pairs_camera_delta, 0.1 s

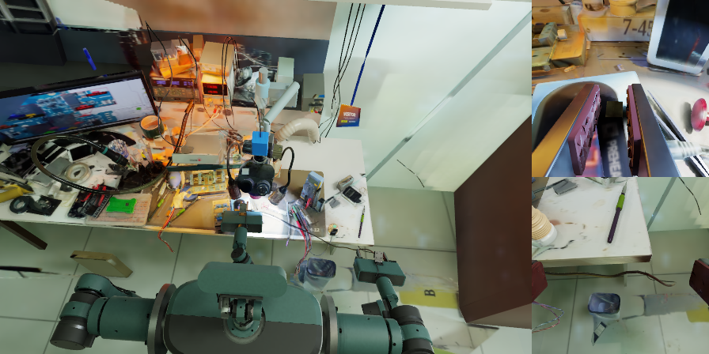R 390 287 1214, 6 -34 94, 99 11 -2, 86. L -88 114 1344, 2 -54 84, 100 4 0, 14. Camera 1261, 2 -53 -85

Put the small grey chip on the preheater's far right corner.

L: position x=+0 y=-1 z=-4 rotation rx=-0.2 ry=+0.1 rz=-0.3 grip=+9
